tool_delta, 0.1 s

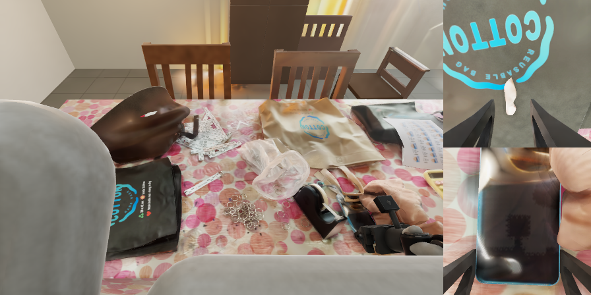R 441 643 269, -5 87 49, 100 0 10, 77. L -401 571 337, 0 100 1, 3 1 -100, 34. Base. Camera 657, 0 71 70, 100 0 0

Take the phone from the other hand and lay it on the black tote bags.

R501502499500500500477 L500500500500500500502 B500500500
